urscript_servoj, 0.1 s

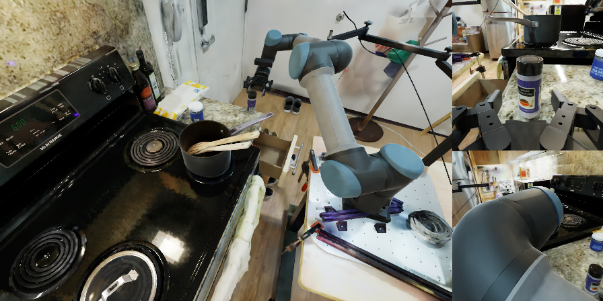R joints -235 -23 38 -29 -60 -173, 547 -331 235, -9 97 -21, 100 9 0, 65. Camera 315 551 845, 26 -59 -76, -91 -41 0
servoj([-4.0961, -0.4084, 0.6675, -0.5048, -1.0552, -3.0166])
rq_move(60)

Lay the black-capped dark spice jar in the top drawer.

servoj([-4.0983, -0.4102, 0.6736, -0.5064, -1.0532, -3.0190])
rq_move(61)
